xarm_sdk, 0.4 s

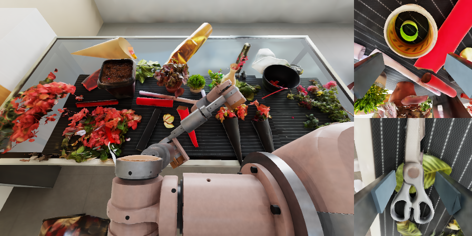R 251 -400 28, -1 1 -100, 99 17 -1, 51. L 439 221 100, 26 21 -94, -63 77 0, 78. Camera 8 320 757, 50 2 -87, 2 -100 -1
right.set_servo_cartesian([250.8, -400.2, 27.6, -179.7, -0.9, 99.5])
right.set_gripper_position(553)
left.set_servo_cartesian([438.7, 220.9, 100.4, -179.9, 19.4, -140.6])
left.set_gripper_position(850)

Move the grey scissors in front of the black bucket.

right.set_servo_cartesian([249.8, -401.0, 22.0, -179.5, -0.4, 99.5])
right.set_gripper_position(474)
left.set_servo_cartesian([438.9, 220.8, 100.4, -179.9, 19.4, -140.6])
left.set_gripper_position(839)
